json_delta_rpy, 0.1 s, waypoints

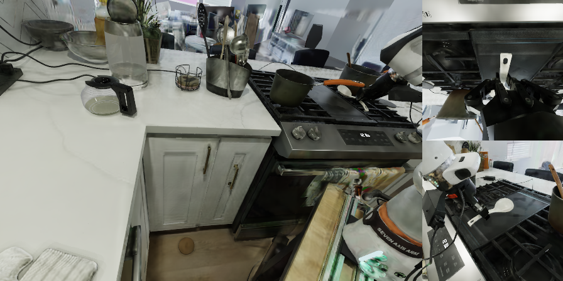R 235 -529 82, 36 -33 -88, 67 74 0, 19. Camera 267 555 380, 44 -64 -63, -74 -65 16

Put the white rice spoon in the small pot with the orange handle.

{"arm": {"position": {"x": -0.8, "y": 4.7, "z": 18.3}, "rotation": {"roll": -0.4, "pitch": -0.8, "yaw": -0.3}, "grip": 0.00}}
